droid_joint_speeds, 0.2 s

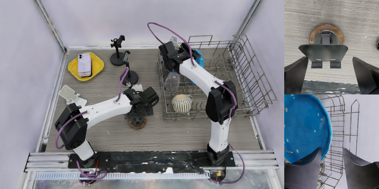R joints 29 114 100 -40 66 -24, 454 -235 239, 66 -68 -33, 3 -42 91, 40. L joints -55 94 70 -54 -21 -61, 209 61 99, 40 4 -91, 14 -99 1, 86. Camera -173 32 968, 50 1 -87, -1 -100 -1

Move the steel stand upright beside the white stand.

[0.00, 0.00, 0.00, 0.00, 0.00, 0.00, 0.55, 0.00, 0.00, 0.01, -0.01, -0.01, -0.01, 0.00]
